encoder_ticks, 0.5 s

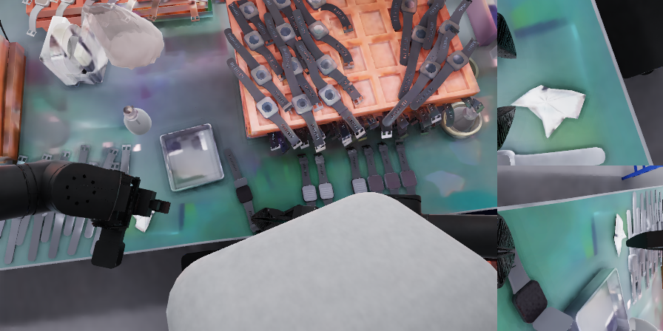R joints -30 -55 94 -108 -29 -5 -2, 228 2 18, 26 81 -53, 95 -31 0, 0. L joints -110 52 -152 -120 -52 -20 -37, 295 252 55, 7 -1 -100, 35 94 2, 47. Camera 150 30 886, 25 -3 -97, -14 -99 0
1701,1417,3123,818,1717,1996,2023,0,796,2645,321,679,1452,1816,1625,47

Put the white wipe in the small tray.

1701,1417,3123,818,1717,1996,2023,0,741,2707,241,665,1364,1736,1684,47
